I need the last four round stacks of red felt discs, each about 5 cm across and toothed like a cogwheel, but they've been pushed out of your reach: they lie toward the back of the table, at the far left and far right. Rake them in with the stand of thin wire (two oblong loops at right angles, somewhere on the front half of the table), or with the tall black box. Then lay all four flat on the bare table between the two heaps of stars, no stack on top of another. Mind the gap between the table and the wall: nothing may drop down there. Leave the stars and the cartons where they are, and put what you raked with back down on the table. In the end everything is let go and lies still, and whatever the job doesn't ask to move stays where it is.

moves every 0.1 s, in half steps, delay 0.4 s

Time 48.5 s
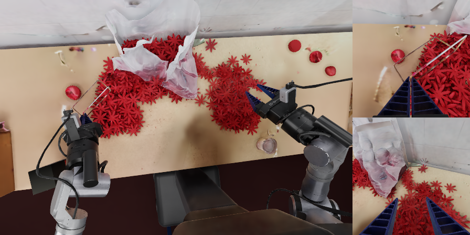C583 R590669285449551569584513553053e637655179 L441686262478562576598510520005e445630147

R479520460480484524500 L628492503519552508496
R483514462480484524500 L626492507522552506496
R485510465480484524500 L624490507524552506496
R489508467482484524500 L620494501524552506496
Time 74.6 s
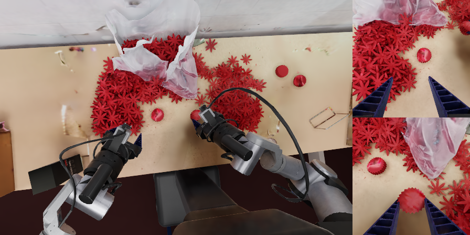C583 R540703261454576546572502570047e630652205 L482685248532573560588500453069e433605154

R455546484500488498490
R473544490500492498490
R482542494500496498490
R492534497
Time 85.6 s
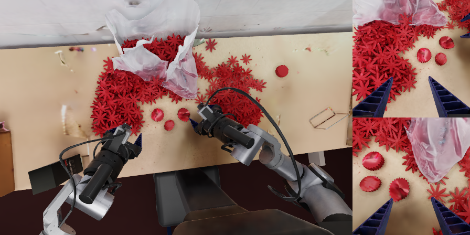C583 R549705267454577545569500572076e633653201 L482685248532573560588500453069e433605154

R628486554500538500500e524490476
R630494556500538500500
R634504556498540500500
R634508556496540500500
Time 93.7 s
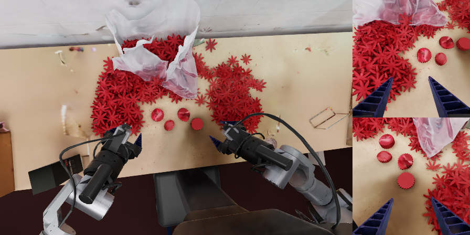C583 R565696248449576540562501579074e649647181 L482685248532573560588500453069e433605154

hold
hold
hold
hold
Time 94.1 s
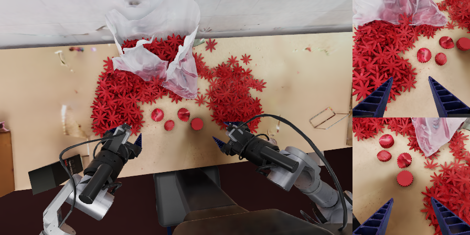C583 R567695247449576540562500579074e652646181 L482685248532573560588500453069e433605154

hold
hold
hold
hold
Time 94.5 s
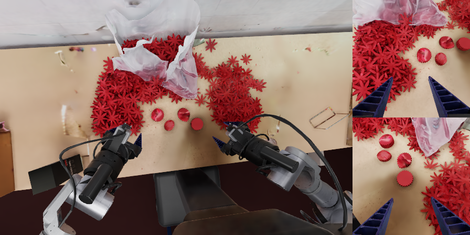C583 R567695247449576540562500579074e652646181 L482685248532573560588500453069e433605154

hold
hold
hold
hold
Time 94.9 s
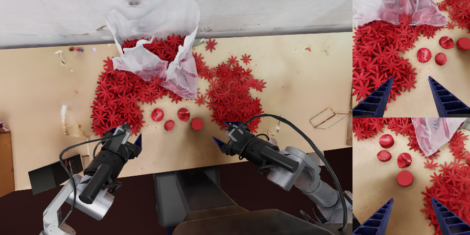C583 R567695247449576540562500579074e652646181 L482685248532573560588500453069e433605154

done
